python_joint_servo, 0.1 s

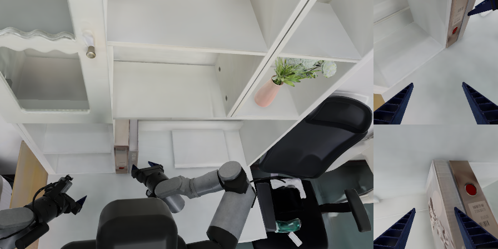R joints -83 -55 109 -120 1 56 -145, 441 -82 114, 66 28 -70, -22 96 18, 72. L joints -55 94 -93 -137 -20 25 -3, 330 183 145, 59 -49 -64, -65 -76 -1, 89. Camera 3 3 1257, 48 -24 -84, -12 -97 21
right.servo_j([-1.441, -0.952, 1.906, -2.091, 0.024, 0.973, -2.523])
right.gripper.move(0.072)
left.servo_j([-0.953, 1.641, -1.626, -2.389, -0.349, 0.436, -0.056])
left.gripper.move(0.089)

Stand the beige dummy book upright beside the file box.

right.servo_j([-1.436, -0.955, 1.907, -2.103, 0.030, 0.985, -2.521])
right.gripper.move(0.073)
